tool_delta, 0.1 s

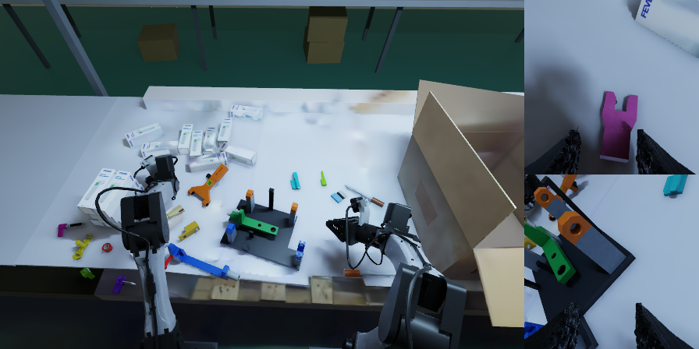R 214 746 400, -70 45 56, 71 54 45, 37. L -436 849 666, -60 55 58, 68 -2 73, 38. Camera 872, -1 78 62, 100 1 0

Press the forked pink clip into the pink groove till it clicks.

R500500500500500500499 L492503508497496505499
